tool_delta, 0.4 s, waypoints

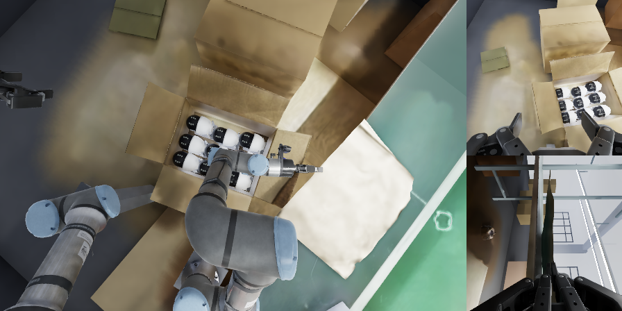R 358 926 15, 100 0 -5, 0 -100 0, 4. L -475 522 213, 23 89 40, 88 -1 -48, 88. Camera 952, 0 100 8, 100 0 0

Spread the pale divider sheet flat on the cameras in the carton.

R500536500500500500496
